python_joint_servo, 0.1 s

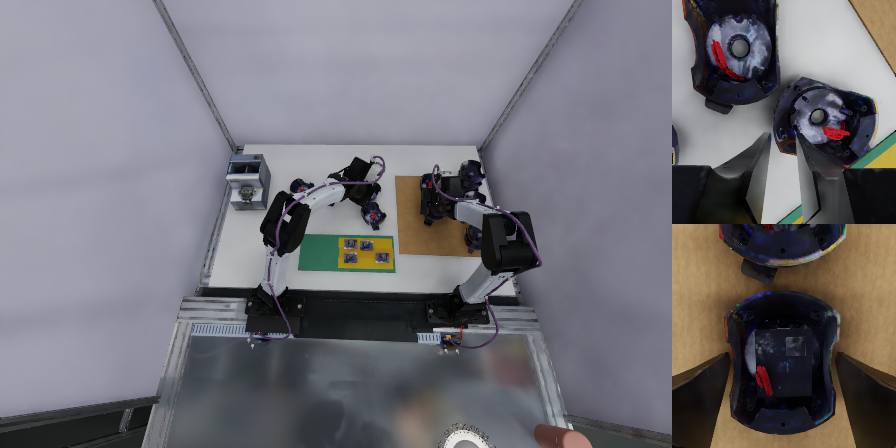R joints 6 98 51 -5 4 5, 392 -276 35, 62 -2 -78, -1 -100 1, 86. L joints -36 116 86 -22 8 -1, 394 -1 80, 42 -45 -79, -63 -77 11, 20. Camera -182 57 966, 47 5 -88, 4 -100 -3
right.servo_j([0.102, 1.718, 0.895, -0.083, 0.077, 0.084])
right.gripper.move(0.086)
left.servo_j([-0.622, 2.027, 1.508, -0.384, 0.138, -0.019])
left.gripper.move(0.020)

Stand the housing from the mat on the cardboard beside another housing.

right.servo_j([0.102, 1.718, 0.895, -0.081, 0.077, 0.084])
right.gripper.move(0.088)
left.servo_j([-0.618, 2.088, 1.529, -0.382, 0.138, 0.010])
